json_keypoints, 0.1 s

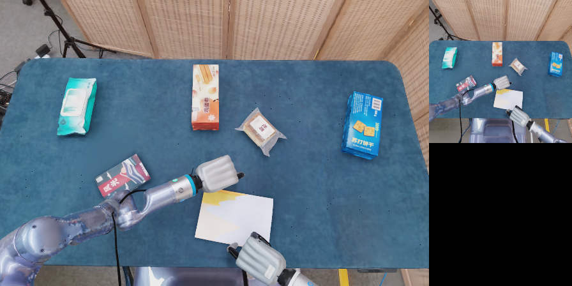R 234 -119 32, 6 18 -98, 30 93 19, 58, tips -30 83 127, -46 133 146, -40 75 88, -58 70 83, -71 71 70. L 433 -52 33, 6 -18 -98, 32 -93 19, 59, tips 4 85 129, 19 138 148, 25 77 92, 37 78 76, 51 81 62. Camera 221 -24 843, 37 0 -93, 2 -100 0
{"right": {"points": [226.3, -140.8, 150.0, 222.1, -155.8, 24.7, 245.6, -82.5, 39.7], "thumb": [-30.2, 83.1, 126.7], "index": [-45.6, 132.7, 146.4], "middle": [-40.1, 74.9, 88.4], "ring": [-57.8, 70.0, 83.3], "little": [-71.1, 70.9, 70.1]}, "left": {"points": [425.3, -29.9, 150.4, 445.2, -88.4, 40.1, 420.2, -14.6, 25.0], "thumb": [4.2, 85.3, 128.6], "index": [19.3, 138.1, 147.5], "middle": [24.6, 76.9, 91.9], "ring": [37.3, 78.2, 76.2], "little": [51.0, 81.2, 62.5]}}

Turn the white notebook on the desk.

{"right": {"points": [226.4, -141.0, 144.8, 222.2, -155.3, 19.7, 245.3, -83.2, 34.5], "thumb": [-30.1, 83.5, 126.3], "index": [-45.6, 132.1, 146.3]}, "left": {"points": [424.6, -29.7, 145.3, 444.0, -86.8, 34.8, 419.9, -15.7, 20.2], "index": [19.3, 138.2, 147.5]}}
